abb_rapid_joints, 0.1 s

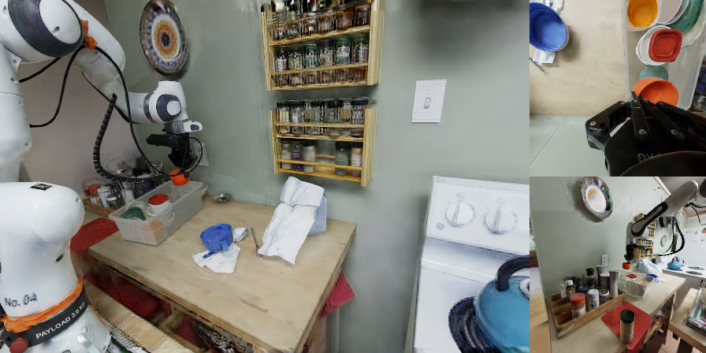R joints 23 11 -4 -119 4 131 9, 546 200 190, 2 6 -100, -10 99 5, 4. Camera -91 -590 519, 78 51 -35, 52 -85 -8
MoveAbsJ [23.1,10.6,-3.9,-119.1,4.3,130.8,8.9], vmax, fine, tool0;
g_MoveTo 3.6;

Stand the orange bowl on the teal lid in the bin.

MoveAbsJ [25.2,22.8,-0.8,-110.1,6.5,132.5,9.9], vmax, fine, tool0;
g_MoveTo 0.2;
